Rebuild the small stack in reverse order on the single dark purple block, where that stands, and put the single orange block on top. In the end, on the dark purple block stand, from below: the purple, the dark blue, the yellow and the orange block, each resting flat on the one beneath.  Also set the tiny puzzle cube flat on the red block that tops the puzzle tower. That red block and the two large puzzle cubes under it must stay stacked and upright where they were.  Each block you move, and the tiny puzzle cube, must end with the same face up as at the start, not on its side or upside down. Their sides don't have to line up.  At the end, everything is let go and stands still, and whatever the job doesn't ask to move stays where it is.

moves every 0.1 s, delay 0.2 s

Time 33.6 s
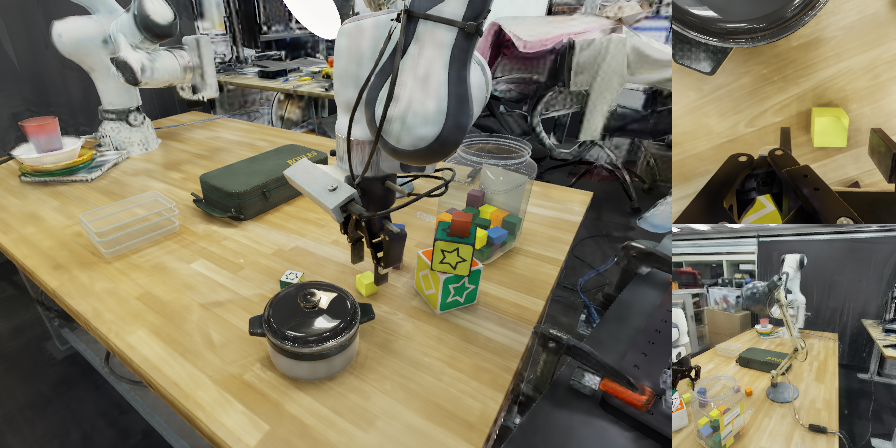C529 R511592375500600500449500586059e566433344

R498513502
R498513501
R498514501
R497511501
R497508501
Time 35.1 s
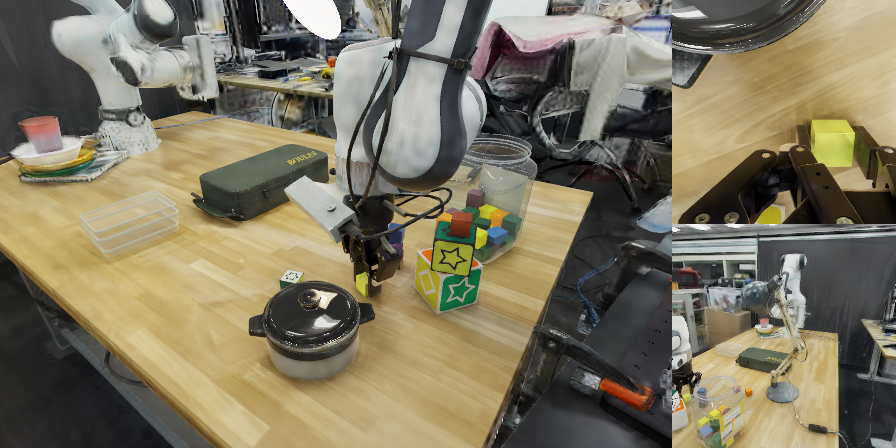C529 R511598375500600500450500587027e563437346

R501499500500500500474
R501499500500500500474
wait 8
R501489500500501500490
R501479501500503500490
R503456504500508500490
R507437505499513499490
R517425512499517498490
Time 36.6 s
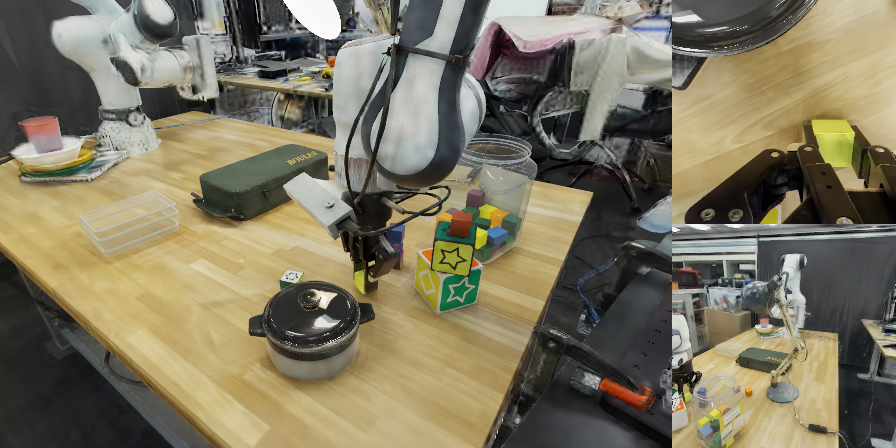C529 R510595377498600501453499588027e566434345

R525421517499518498490
R534438522499517499490
R538457524499515499490
R537475522498513499490
R528488513498509498490
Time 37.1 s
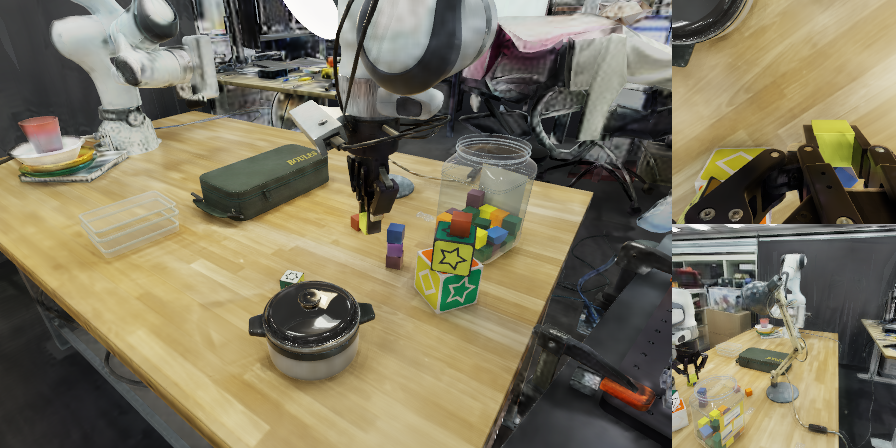C529 R514572386498600502472498596027e577423340

R521501508498506498490
R516509505498505499490
R514513504498504499490
R511512504499503499490
R507514504
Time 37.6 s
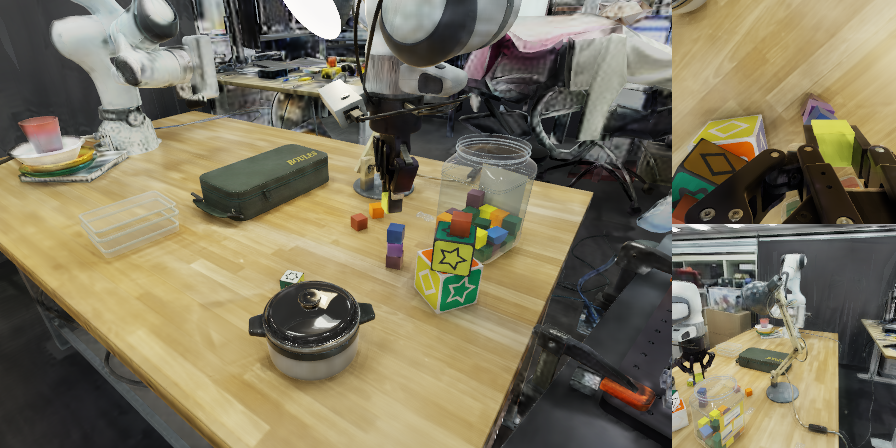C529 R522571391499600501481499598027e581420340

R503514503
R502514502
R501514502
R500513502
R499513502
